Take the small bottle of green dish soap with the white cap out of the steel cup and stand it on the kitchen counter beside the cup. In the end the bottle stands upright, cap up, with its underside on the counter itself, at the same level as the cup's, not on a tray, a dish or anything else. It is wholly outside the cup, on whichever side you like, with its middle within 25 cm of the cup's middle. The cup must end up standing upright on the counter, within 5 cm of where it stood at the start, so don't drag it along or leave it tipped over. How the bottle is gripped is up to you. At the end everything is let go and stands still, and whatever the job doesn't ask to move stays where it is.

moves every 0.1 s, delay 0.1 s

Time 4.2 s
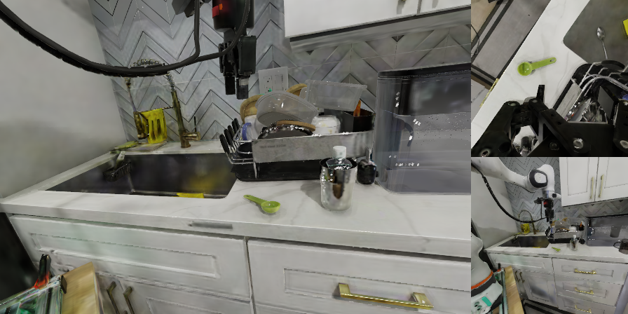C520 R506510363492600506467491594070e405438299

R522501494499500499500
R526500490499500498500
R536503486498500498500
R524504492
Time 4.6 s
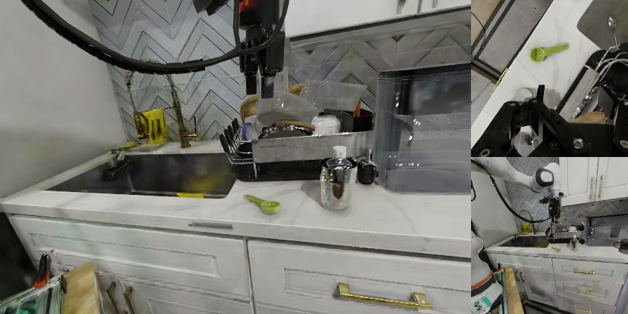C520 R517511359495600505467494594070e412439302

R522502494498500499494
R526501489498500498494
R535505486
R524505492499500499500
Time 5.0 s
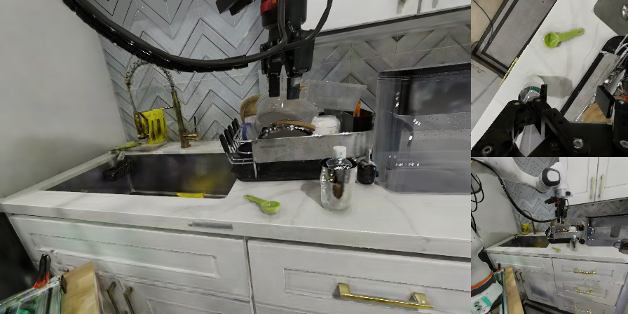C520 R528513355497600502467497594064e419441305

R521505494
R524506492499500498500
R532511488
R524510493499500499500
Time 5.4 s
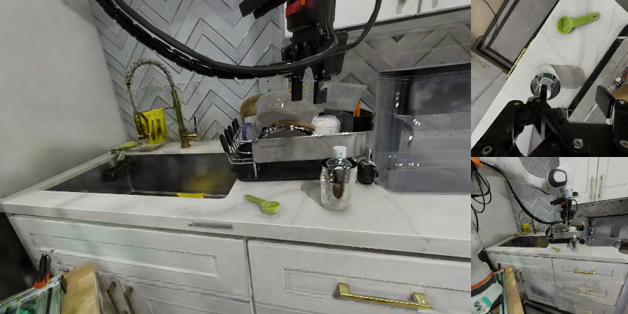C520 R539517351499600501467499594064e426444307

R514508497
R509509497
R510513496
R509512497500500499500
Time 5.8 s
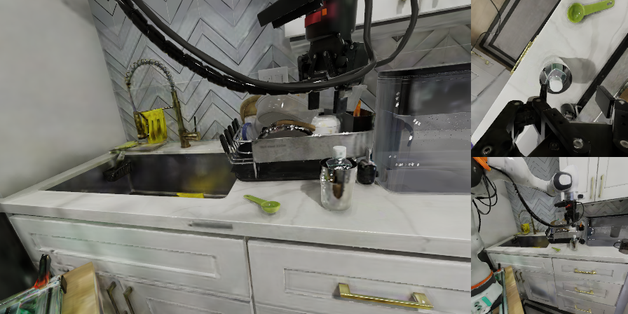C520 R543521350499600500467499595064e431446309

R506507499
R504505498
R504506498
R505506498
